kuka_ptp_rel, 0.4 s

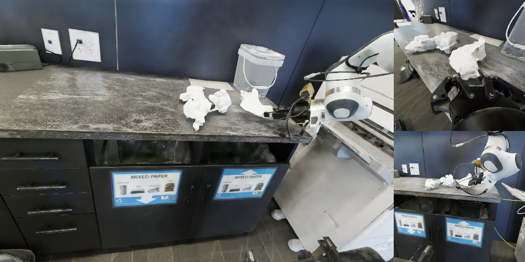R joints -27 44 2 -94 84 124 47, 738 -156 56, 64 63 -44, 70 -71 1, 50. Camera 35 376 408, 81 -25 -54, -19 -97 17

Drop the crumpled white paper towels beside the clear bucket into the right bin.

PTP_REL {A1 -0.04, A2 0.12, A3 0.03, A4 0.10, A5 0.02, A6 0.00, A7 -0.04}
GRIP(9.8)
